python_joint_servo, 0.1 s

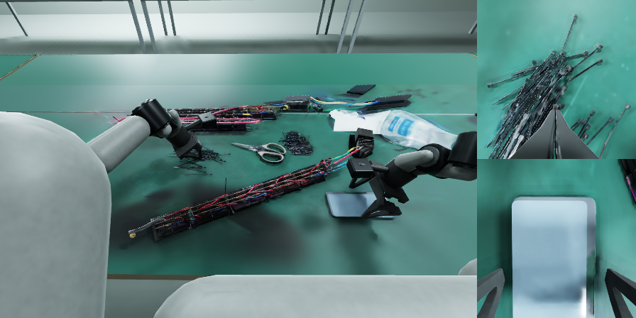R joints 36 113 35 -130 40 11 -52, 412 -243 25, 0 42 -91, 100 -1 0, 90. L joints -29 42 -29 -98 -2 46 -60, 577 187 22, 20 -37 -91, -89 -46 0, 1. Torso joints 560. Base. Camera 63 58 524, 70 1 -71, 0 -100 -1
right.servo_j([0.625, 1.980, 0.614, -2.270, 0.692, 0.191, -0.910])
right.gripper.move(0.090)
left.servo_j([-0.502, 0.724, -0.512, -1.715, -0.042, 0.810, -1.040])
left.gripper.move(0.001)
torso.move(0.560)
base.move(0.000, 0.000, 0.000)

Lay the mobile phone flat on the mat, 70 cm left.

right.gripper.move(0.089)
left.servo_j([-0.541, 0.672, -0.514, -1.648, -0.071, 0.810, -1.061])
left.gripper.move(0.000)
